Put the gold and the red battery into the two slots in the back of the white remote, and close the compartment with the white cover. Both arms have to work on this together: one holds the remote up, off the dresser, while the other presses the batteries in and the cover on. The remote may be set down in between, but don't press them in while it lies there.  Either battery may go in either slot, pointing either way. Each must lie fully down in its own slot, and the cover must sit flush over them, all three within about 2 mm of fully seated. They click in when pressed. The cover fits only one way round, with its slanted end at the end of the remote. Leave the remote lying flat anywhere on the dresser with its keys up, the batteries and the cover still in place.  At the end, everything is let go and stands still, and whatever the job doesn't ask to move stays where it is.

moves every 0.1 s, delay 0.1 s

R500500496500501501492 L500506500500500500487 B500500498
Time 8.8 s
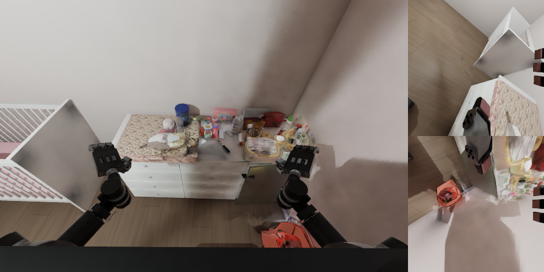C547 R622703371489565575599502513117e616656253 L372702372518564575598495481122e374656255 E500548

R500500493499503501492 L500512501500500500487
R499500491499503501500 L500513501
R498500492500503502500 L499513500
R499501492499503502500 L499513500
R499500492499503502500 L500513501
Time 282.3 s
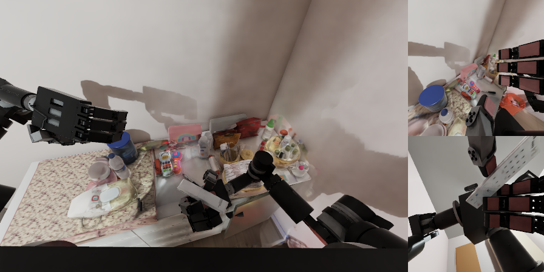C547 R499621299437423509480505402014e596642282 L415602345531588464409516461059e332603291 E500548

B491518524
B491518524
B493514519
B495510513
B497506509
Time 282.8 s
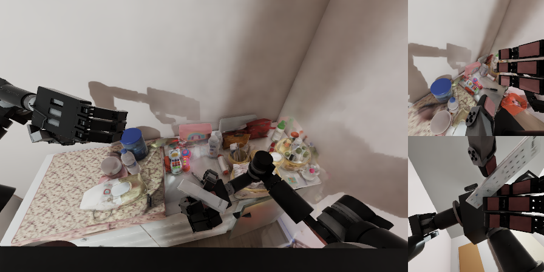C547 R500624299437423510479505402014e597645281 L417605346530588464409516462059e333606294 E500548

B497503505
hold
hold
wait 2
R499500501499500500500e499500499
R496500504496501499500e499501498
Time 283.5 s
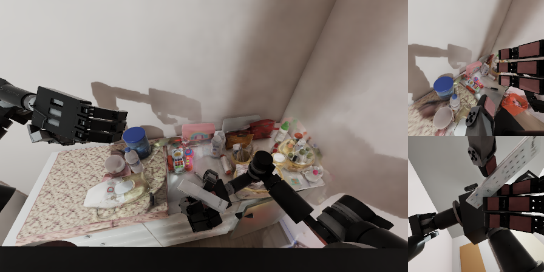C547 R501622301437423510478505403014e598643282 L418603348530588464409516463059e334604296 E500548

R491500507493502497500e500502496
R488500510489502495500e499503495
R485500513486502494500e498503494
R483502515484502494500e497504493
R481504518481503493500e497504492
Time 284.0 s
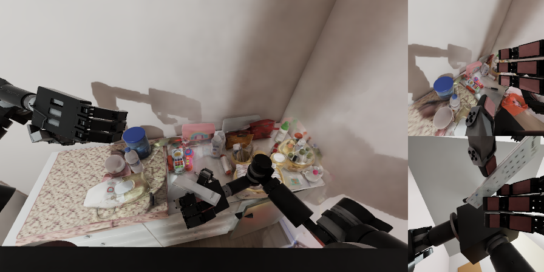C547 R495622307431433528474487404014e598645280 L418603348530588464409516463059e334604296 E500548

R479507521478503492500e498505490
R480510521476503493500e497505490
R480513522475503493500e497505489
R480517522474502492500e497505489
R481520522473502493500e497505488
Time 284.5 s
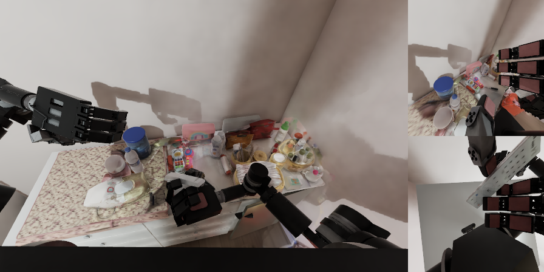C547 R483628320426465557464449421014e596647274 L418603348530588464409516463059e334604296 E500548

R483523521473503494500e497505488
R485526518472502494500e498505487
R486528515472502495500e497505487
R488529513474502495500e497504488
R490529509475501496500e498504489
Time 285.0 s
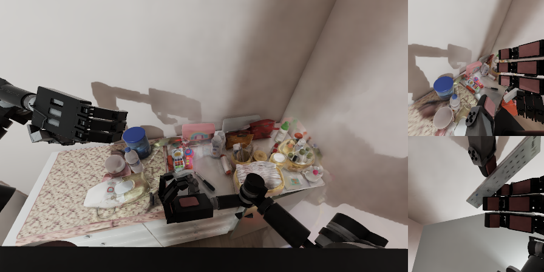C547 R475642331427509567453421460014e595650268 L418603348530588464409516463059e334604296 E500548

R491528506476502497500e498504490
R492526503478501498500e498503490
R493524501481501498500e497502492
R495521500484501498500e498502493
R496516498487500499500e498502494
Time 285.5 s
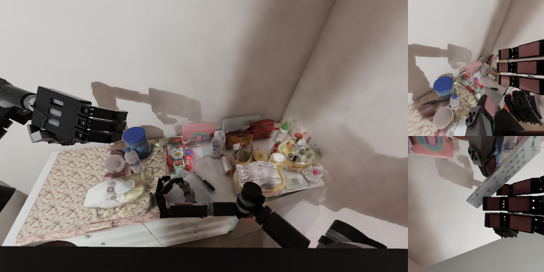C547 R470657334430541558448414498014e594652263 L418603348530588464409516463059e334604296 E500548

R497512499490501500500e498501496
R498506500495501500500e499501498
R499503499e499500499
hold
hold
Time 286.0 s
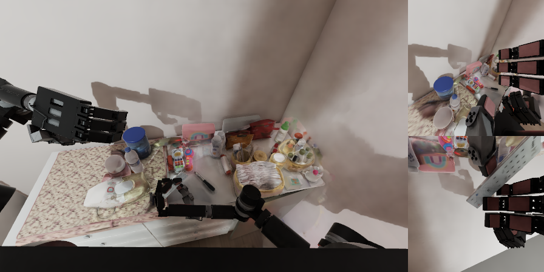C547 R469661333430548553448415509014e593652261 L418603348530588464409516463059e334604296 E500548

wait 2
R501503503498500500500e500500501
R503510509491503500500e501500500
R506519516484506500500e503501499
R510527519478507500500e504501499
R514535520472509501500e505502498
R516540518469511502500e505502497
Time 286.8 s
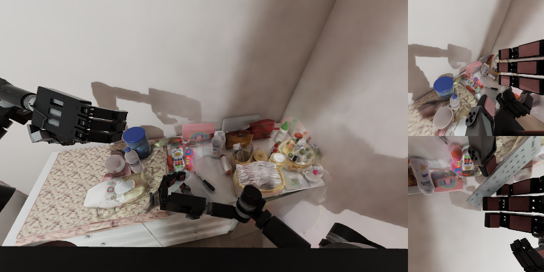C547 R473671341435563542451422539014e594653261 L418603348530588464409516463059e334604296 E500548

R517543513467511503500e505502497
R517542508467511504500e505502498
R517541504469511505500e505502498
R515536499472511505500e504502498
R512530496476509505500e504501498
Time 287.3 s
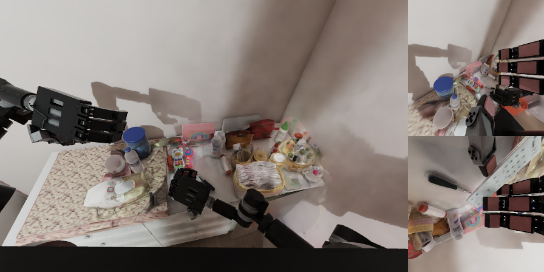C547 R482695346434575511470461587014e597653260 L418603348530588464409516463059e334604296 E500548

R509521496483506504500e503501499
R506513498490504502500e502501499
R502504499497502501500e500500499
hold
hold
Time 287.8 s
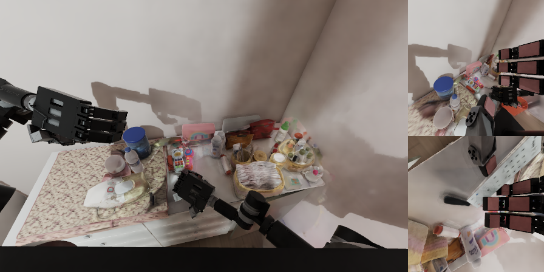C547 R485702345431572500480481596014e598654259 L418603348530588464409516463059e334604296 E500548

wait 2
R500501500
R499502500
R499502500
R499502500
R500503500
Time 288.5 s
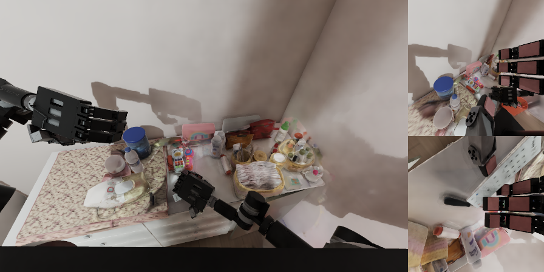C547 R485703345431572500480481596014e597654259 L418603348530588464409516463059e334604296 E500548

R500503500
R499502500
R499502500
R499502500
R499502500
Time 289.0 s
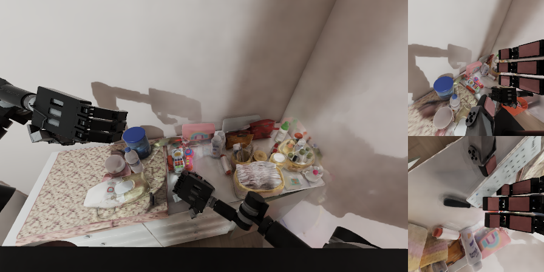C547 R485705345431572500480481596014e596654258 L418603348530588464409516463059e334604296 E500548

R500502500
R500502500
R499502500
R499502500
R500503500
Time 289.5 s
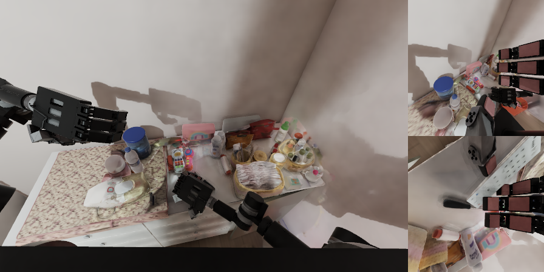C547 R485706345431572500480481596014e595654258 L418603348530588464409516463059e334604296 E500548

R500503499
R499502499500499500500
R499502500
R500502501
R499502500
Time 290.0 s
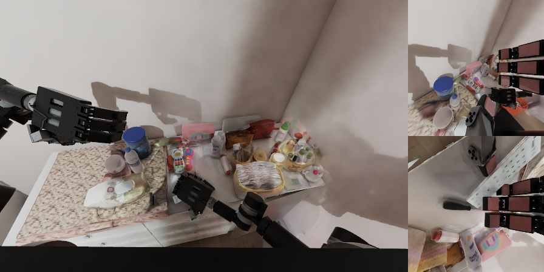C547 R484707344431572499479481596014e594653258 L418603348530588464409516463059e334604296 E500548

R499502500
R499502500
R500502500
R500502500
R500502500
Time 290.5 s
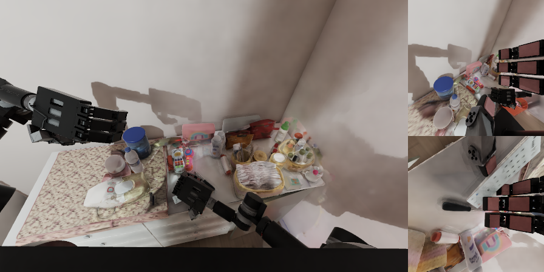C547 R484708344431572499479481596014e593653258 L418603348530588464409516463059e334604296 E500548

R499502500
R499503500
R500503500
hold
R500502500
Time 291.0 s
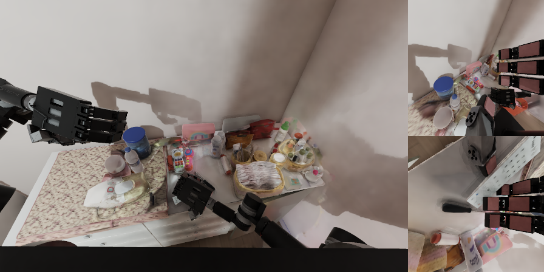C547 R484709344431572499479481596014e592653258 L418603348530588464409516463059e334604296 E500548

R499502500
R499502500
R500502500
hold
R500502500
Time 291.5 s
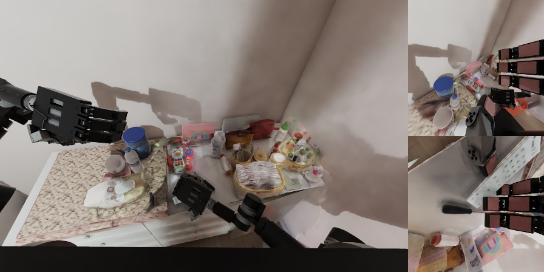C547 R484710344431572499479481596014e591653258 L418603348530588464409516463059e334604296 E500548

R500503500
hold
hold
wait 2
R500499500
R501498500
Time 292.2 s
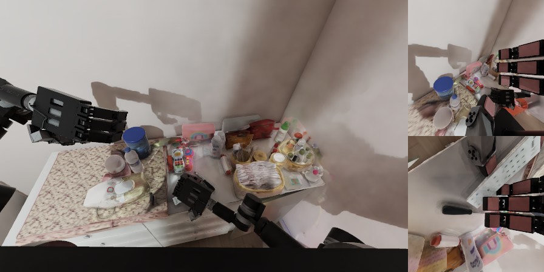C547 R484711344431572499479481596014e591653258 L418603348530588464409516463059e334604296 E500548

hold
hold
hold
hold
R500500500500500500524
R500500500500500500524
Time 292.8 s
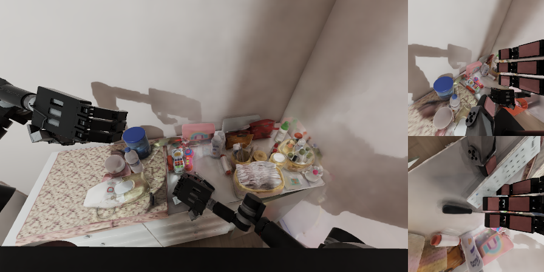C547 R484710344431572499479481596023e591653258 L418603348530588464409516463059e334604296 E500548

R500500500500500500505
hold
hold
hold
hold
R500500499500500500527
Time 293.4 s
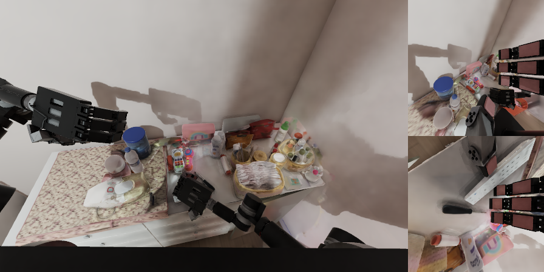C547 R484710344431572499479481596036e592653258 L418603348530588464409516463059e334604296 E500548

R501500498500500500527
R501487497500500500506
R502475497
R504462494
R506452490
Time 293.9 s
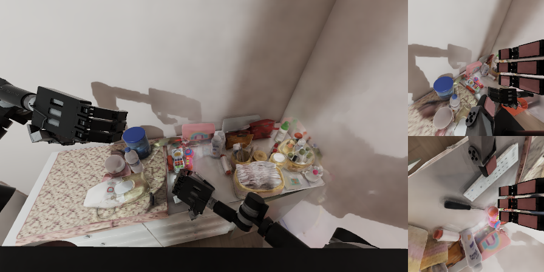C547 R485703343431572499480482596062e598653260 L418603348530588464409516463059e334604296 E500548

R506449488
R506449488
R507450488
R506450489
R503471494
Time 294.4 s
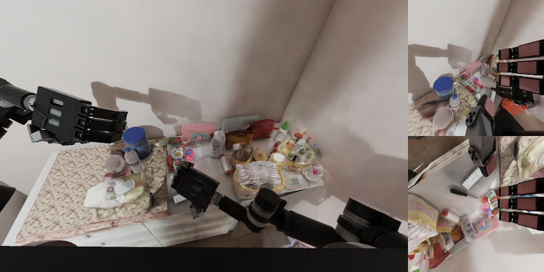C547 R488678337431572499480482596062e616648278 L418603348530588464409516463059e334604296 E500548

R500493499e501501498
Re499504494
hold
hold
hold
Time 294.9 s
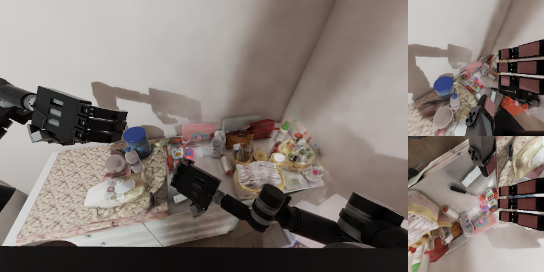C547 R489671335431572499479481596062e618646282 L418603348530588464409516463059e334604296 E500548

hold
hold
hold
hold
hold
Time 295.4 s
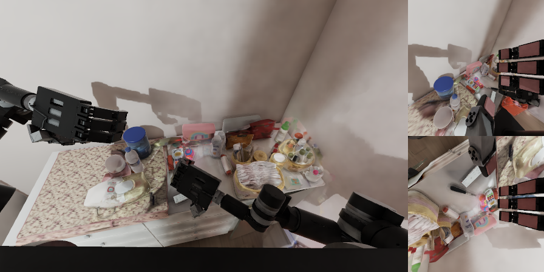C547 R489671335431572499479481596062e618646282 L418603348530588464409516463059e334604296 E500548

hold
hold
hold
hold
hold
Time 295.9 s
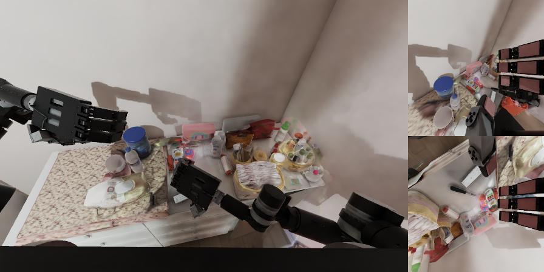C547 R489671335431572499479481596062e618646282 L418603348530588464409516463059e334604296 E500548

hold
hold
hold
hold
hold
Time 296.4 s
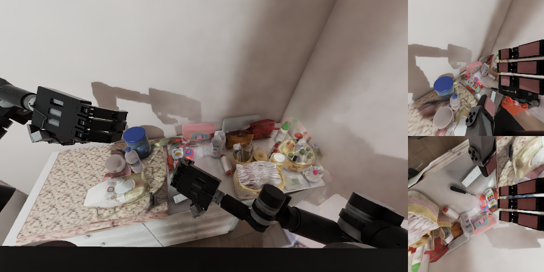C547 R489671335431572499479481596062e618646282 L418603348530588464409516463059e334604296 E500548

done
